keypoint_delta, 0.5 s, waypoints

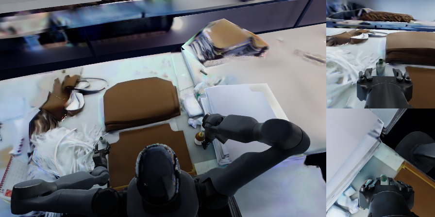R 235 1120 469, 0 100 0, -70 0 -72, 21. L -455 1216 544, -24 45 86, 96 0 27, 67. Camera 1284, -2 83 56, 100 3 0

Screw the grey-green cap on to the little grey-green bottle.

R501500500486501484516501515 L496503502494501498503500500
